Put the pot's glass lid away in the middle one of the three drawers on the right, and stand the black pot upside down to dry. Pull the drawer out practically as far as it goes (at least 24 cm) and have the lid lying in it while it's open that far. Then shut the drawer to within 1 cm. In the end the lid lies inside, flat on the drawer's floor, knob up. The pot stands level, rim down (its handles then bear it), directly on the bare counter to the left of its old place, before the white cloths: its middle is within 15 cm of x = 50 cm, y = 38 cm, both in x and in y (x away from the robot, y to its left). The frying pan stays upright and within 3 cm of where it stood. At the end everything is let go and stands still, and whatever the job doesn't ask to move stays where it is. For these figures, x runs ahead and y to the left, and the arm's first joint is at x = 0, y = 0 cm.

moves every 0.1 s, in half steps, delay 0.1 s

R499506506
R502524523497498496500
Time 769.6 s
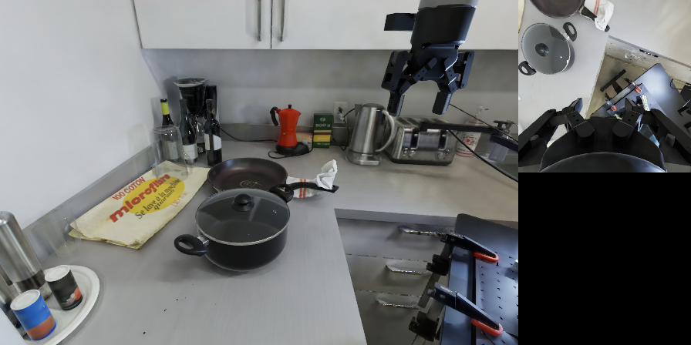C527 R571528363500600500598500519085

R502554548493496492500
R508594578488492485500
R516636605481488479500
R527680624475484474500
R543720632470480471500
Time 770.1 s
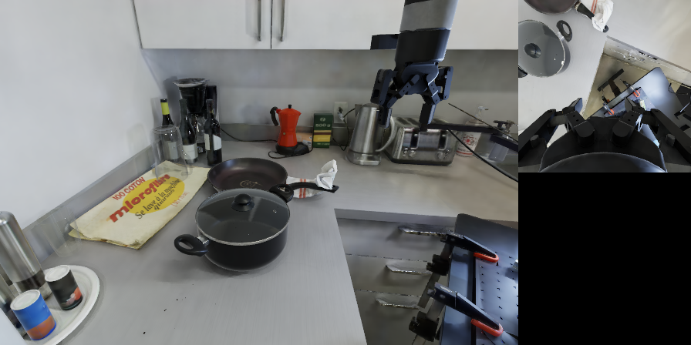C527 R571537372505600496598496522085

R538682602476484477500
R553706594472482477500
R570732583465480476500
R559688561472484481500
R577720551465482480500
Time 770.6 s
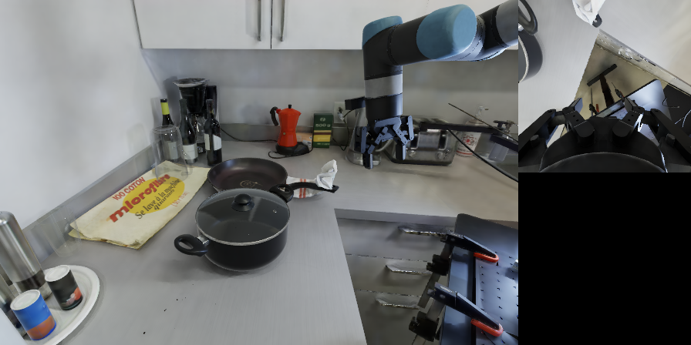C527 R577567389519597483594487532085

R592740531461480480500
R578696519468484484500
R591716502463482484500
R602726480461480485500
R613738459455478486500
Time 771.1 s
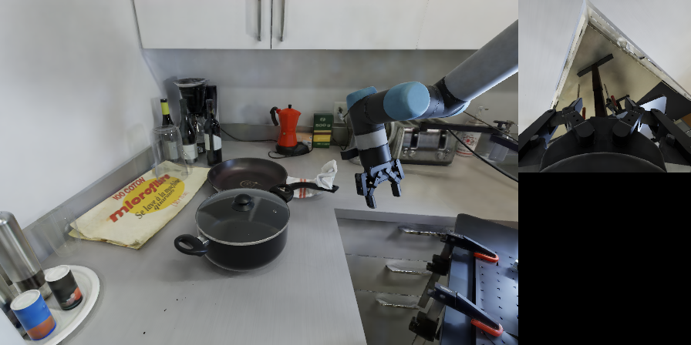C527 R589599395530590469589485543085

R592688457463482490500
R593680442462482492500
R586664432463484493500
R583652425465486494500
R574632425469488495500
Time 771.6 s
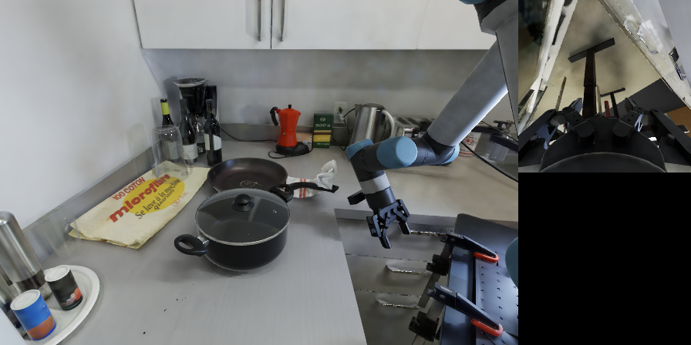C527 R603629389538581456584490554085

R557600437475490496500
R539564455483494498500
R523538469489496499500
R514520480494498499500
R508510488
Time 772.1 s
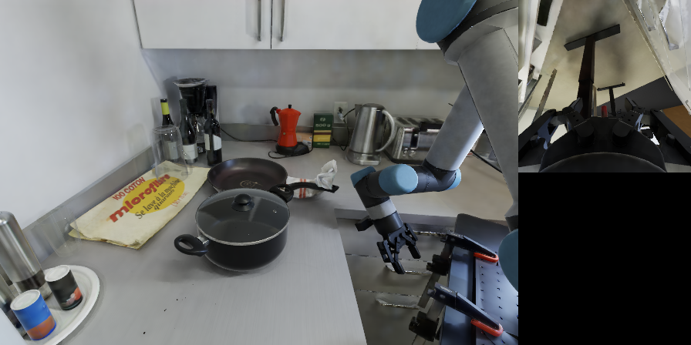C527 R611643382542575449581495558085

R505504491
R504502493
R504502493
R503500495
hold
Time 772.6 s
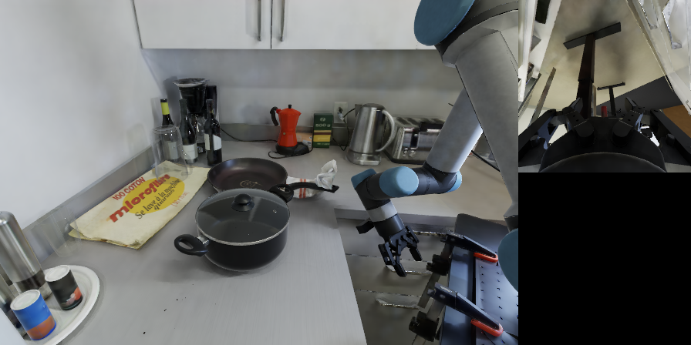C527 R611644380542574448581495559085

hold
hold
hold
R504510502499498497486
R510520503497494496486
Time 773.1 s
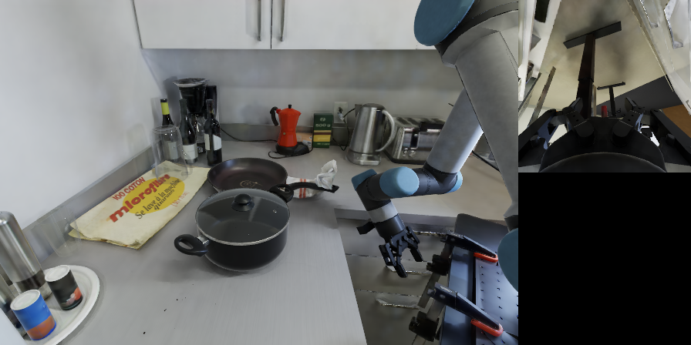C527 R612644380542574448581495559085

R514532503495492493486
R519538503496490491490
R517536502496492491493
R517538502496490491486
R519540503496490491486
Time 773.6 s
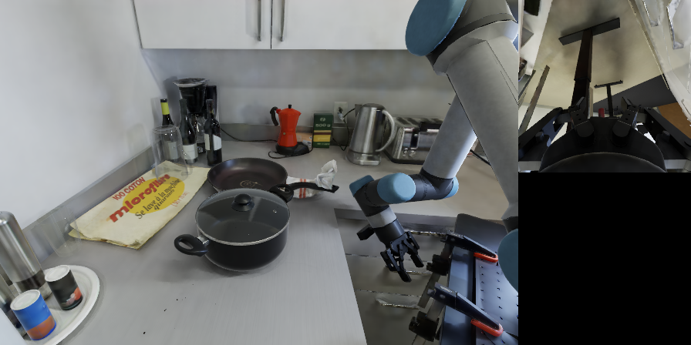C527 R614648380547571448578494562071

R519542503496490491486
R521544504496490491490
R518538505496492491493
R518538505496492491490
R518540505496492491490
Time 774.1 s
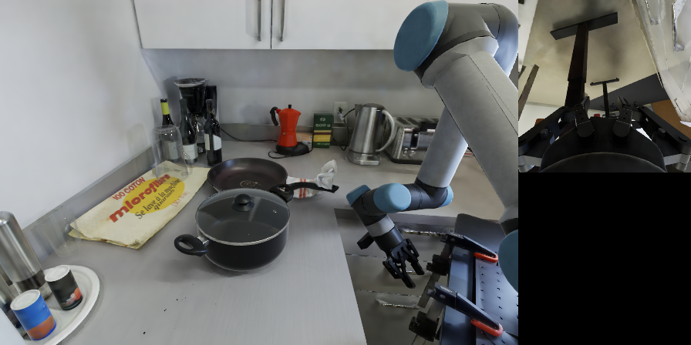C527 R617654380553567448575492566057

R519542503496490491490
R519544503496490489490
R516538504497492492495
R518540505497492492493
R518540505497492492493
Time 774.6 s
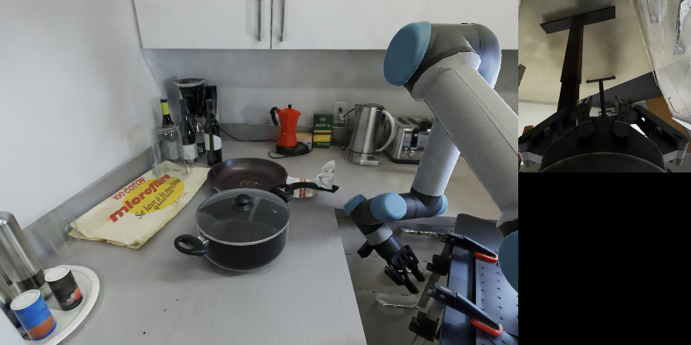C527 R620660380558563449572490569047

R520542505498492490493
R520544505498492490490
R518540505499492493500
R517540506499492493500
R517540506502492492500
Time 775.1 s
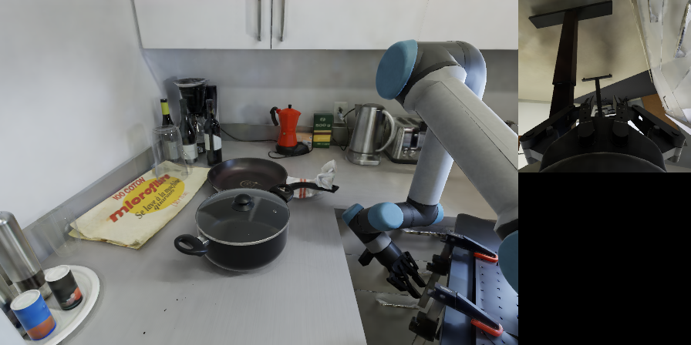C527 R623665380563560450568488572040

R519542507502492492500
R518544509502492492500
R516540508502494492500
R515540510502494492500
R514540512502494492500
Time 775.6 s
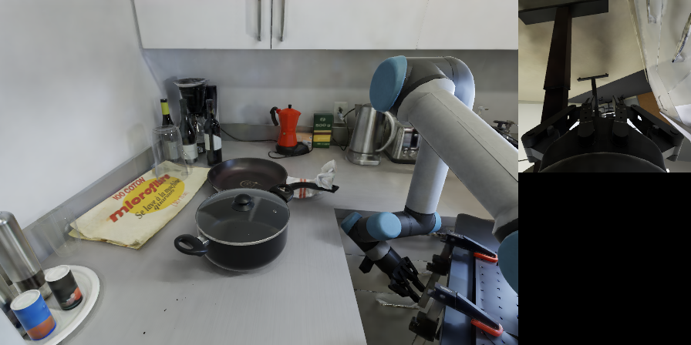C527 R626671381567557453565485575037

R516542513503494490500
R517544515503492490500
R513540514502494492500
R515540514505494491500
R514540516505494491500
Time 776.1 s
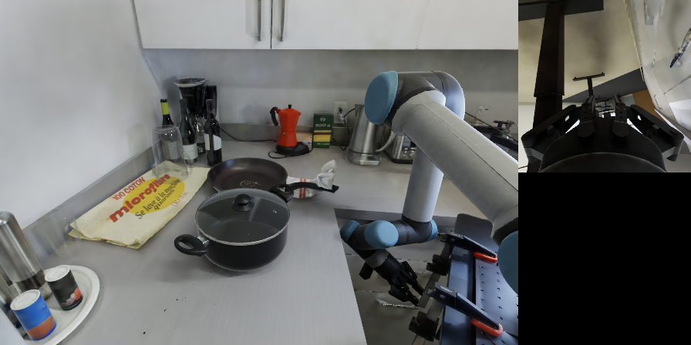C527 R629677383571555456562482577037

R515542519506492492500
R515542519507492490500
R513538518506492492500
R512538520507492490500
R511538522509492491500
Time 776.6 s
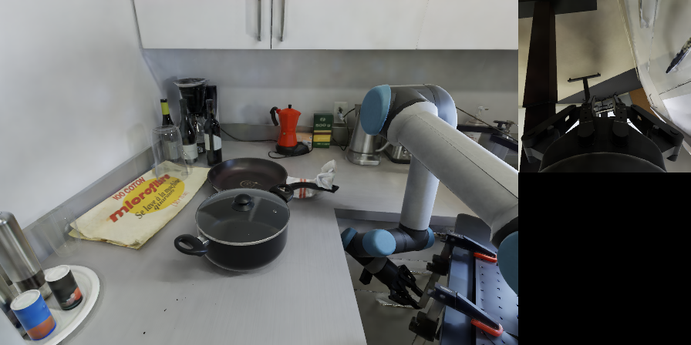C527 R631683385575552460558477578037

R512540524509492491500
R514540525510492489500
R511536522509492491500
R512536524511492492500
R511536526512492490500
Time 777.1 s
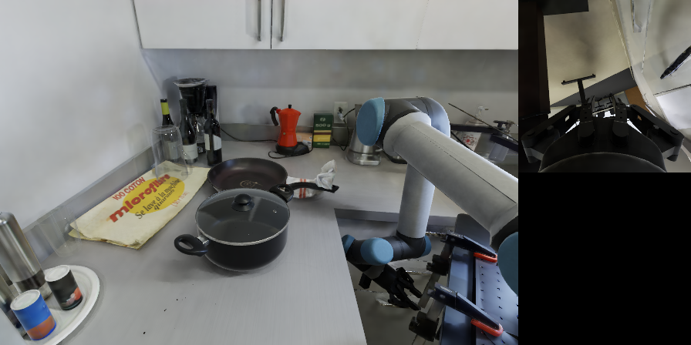C527 R633689388579550465554471579037

R512538529512490490500
R512538529513490488500
R511534526512492490500
R511534528513490491500
R511532530516490490500
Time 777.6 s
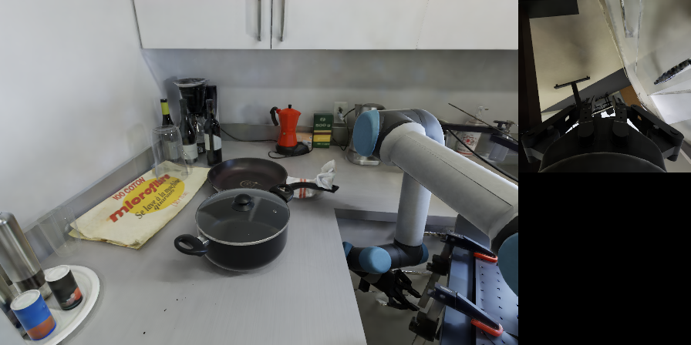C527 R635694392583548471548464580037

R512534533516488490500
R511534535517488488500
R511530532516488490500
R510528534518488491500
R511526535521486490500
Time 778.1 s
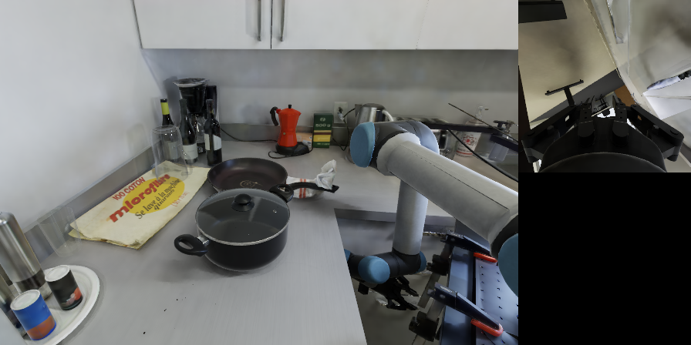C527 R637699396587545480542455579037

R511526539522484491500
R513526540525482490500
R510520534520486492500
R509514536524482492500
R510510539529480492500
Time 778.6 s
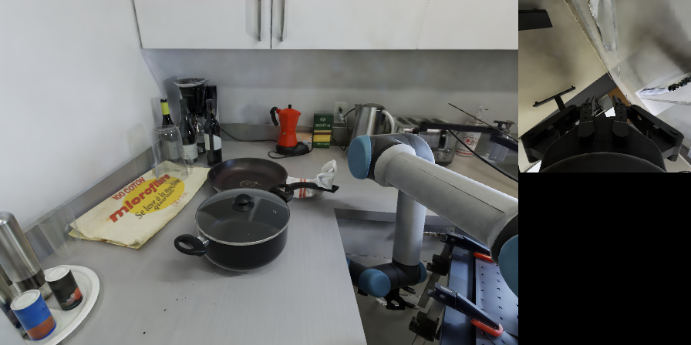C527 R639703402590543492533445577037

R509508540531478491500
R510498541536474491500
R510486541538472492500
R509482536535474493500
R508472529532474494500
